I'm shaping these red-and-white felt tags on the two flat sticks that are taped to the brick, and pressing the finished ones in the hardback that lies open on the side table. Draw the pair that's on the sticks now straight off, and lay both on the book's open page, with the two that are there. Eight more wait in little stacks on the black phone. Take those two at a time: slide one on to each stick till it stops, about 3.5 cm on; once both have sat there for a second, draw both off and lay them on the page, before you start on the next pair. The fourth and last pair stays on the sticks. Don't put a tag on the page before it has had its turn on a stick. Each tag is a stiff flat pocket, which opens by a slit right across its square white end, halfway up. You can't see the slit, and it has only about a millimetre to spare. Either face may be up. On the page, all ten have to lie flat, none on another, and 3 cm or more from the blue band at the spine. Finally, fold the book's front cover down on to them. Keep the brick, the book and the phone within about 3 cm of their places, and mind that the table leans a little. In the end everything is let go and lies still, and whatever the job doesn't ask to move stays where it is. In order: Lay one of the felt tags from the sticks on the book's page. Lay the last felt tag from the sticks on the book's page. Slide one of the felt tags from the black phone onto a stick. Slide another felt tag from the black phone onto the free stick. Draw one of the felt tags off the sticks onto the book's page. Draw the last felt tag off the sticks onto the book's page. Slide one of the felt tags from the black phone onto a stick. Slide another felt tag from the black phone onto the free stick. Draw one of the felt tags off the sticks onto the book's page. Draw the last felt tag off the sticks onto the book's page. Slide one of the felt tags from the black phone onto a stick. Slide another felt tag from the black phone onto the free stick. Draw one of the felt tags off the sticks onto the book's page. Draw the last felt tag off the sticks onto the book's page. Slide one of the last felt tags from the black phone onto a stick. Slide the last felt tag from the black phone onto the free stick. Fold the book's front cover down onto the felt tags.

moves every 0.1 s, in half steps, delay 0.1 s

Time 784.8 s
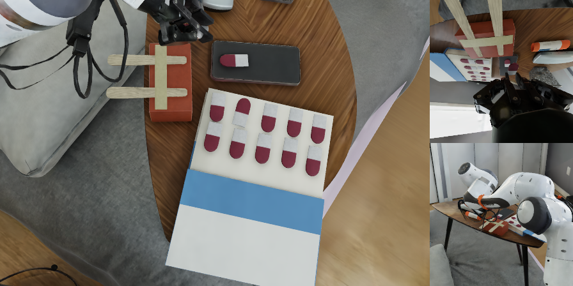C574 R502639333558582498505500600025e422573222

R387514450499498497490
R390514449501498498490
R392516449501498498490
R395518445499498497490
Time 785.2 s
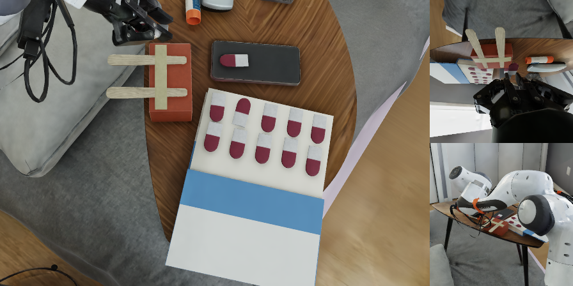C574 R484637332558582500500499600025e415565217

R395520445
R395522445499500497490e427448455
R396522447499500497490e426452456
R402524445499500497490
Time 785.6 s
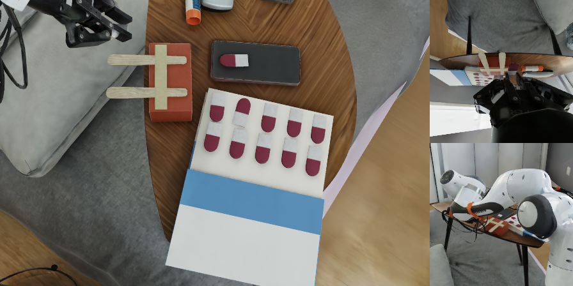C574 R470636331558582502497499600025e408560214

R415528447499500497490
R434546447
R452558449
R467566452
